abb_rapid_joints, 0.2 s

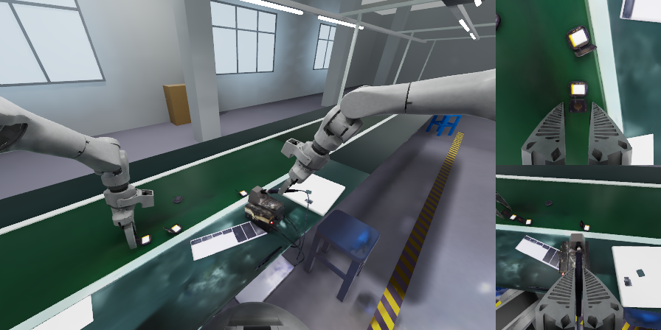R joints 37 -49 -113 -98 98 -52 2, 452 -110 189, 30 32 -90, 74 -68 0, 14. L joints -38 47 153 -73 -52 30 -46, 358 478 32, -5 10 -99, -88 -47 0, 62. Base. Camera -116 30 634, 87 0 -50, 0 -100 0
T_ROB_R: MoveAbsJ [36.9,-48.8,-113.4,-98.4,97.8,-52.3,1.9], vmax, fine, tool0;
T_ROB_R: g_MoveTo 14.1;
T_ROB_L: MoveAbsJ [-37.8,46.8,152.6,-73.1,-52.4,30.1,-46.3], vmax, fine, tool0;
T_ROB_L: g_MoveTo 62.4;
Set_base [0.0,0.0,0.0];

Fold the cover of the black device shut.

T_ROB_R: g_MoveTo 8.8;
T_ROB_L: MoveAbsJ [-38.4,47.9,153.4,-73.5,-51.7,29.3,-46.4], vmax, fine, tool0;
T_ROB_L: g_MoveTo 63.6;
